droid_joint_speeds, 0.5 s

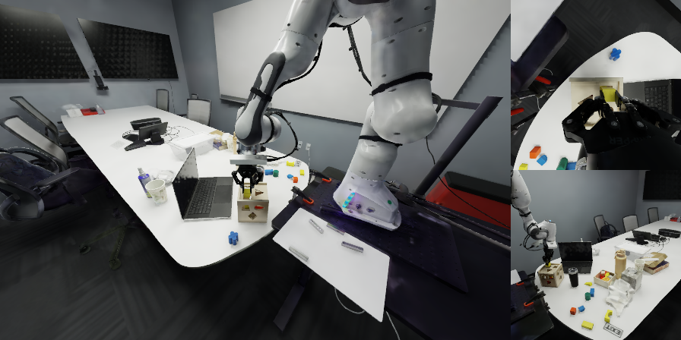R joints 19 20 10 -144 28 157 49, 366 237 167, -18 19 -97, 75 66 -1, 29. Camera 1 611 610, 55 -64 -54, -75 -66 3

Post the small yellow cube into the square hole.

[0.00, 0.02, 0.01, 0.00, 0.01, 0.02, 0.00, 1.00]
